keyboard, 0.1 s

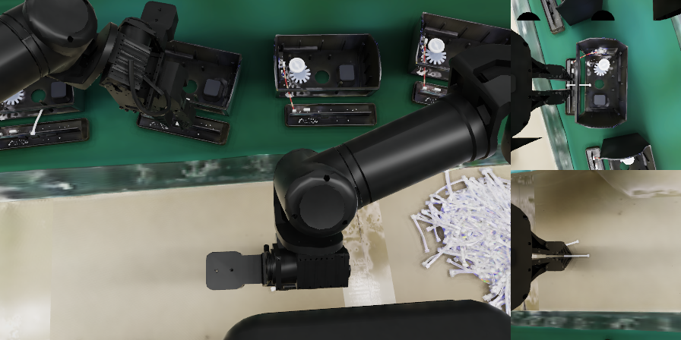R 59 763 28, 0 100 0, -5 0 100, 4. L -149 739 292, 0 100 -1, 98 0 -21, 21. Camera 778, 0 97 25, 100 0 0

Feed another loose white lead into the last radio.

R> r12 x4 L> a2 r13 s8 z40
